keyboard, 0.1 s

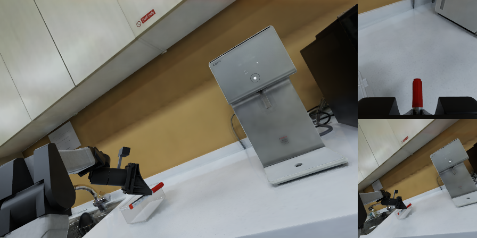R -205 165 635, 71 58 40, 50 -2 -87, 13. Camera 267, 2 -4 100, 89 45 0

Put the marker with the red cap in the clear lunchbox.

> a6 r1 w2 q3 x13
